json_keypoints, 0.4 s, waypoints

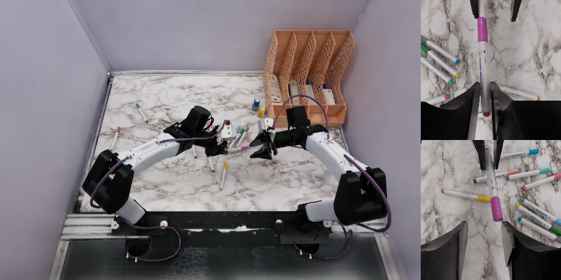R 247 -119 150, 2 92 -40, 100 -1 2, 42. L 252 -18 138, 4 -85 -53, -100 -6 2, 13. Camera -160 44 959, 48 -1 -88, -1 -100 0
{"right": {"points": [244.6, -229.1, 197.5, 215.7, -118.7, 149.1, 277.6, -119.3, 150.4]}, "left": {"points": [246.9, 83.7, 201.8, 235.3, -18.7, 138.2, 267.9, -16.8, 137.7]}}

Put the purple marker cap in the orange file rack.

{"right": {"points": [236.8, -208.7, 195.1, 203.6, -98.2, 150.0, 264.9, -97.0, 149.5]}, "left": {"points": [231.6, 89.4, 201.9, 224.7, -14.2, 140.9, 244.7, -13.6, 140.9]}}
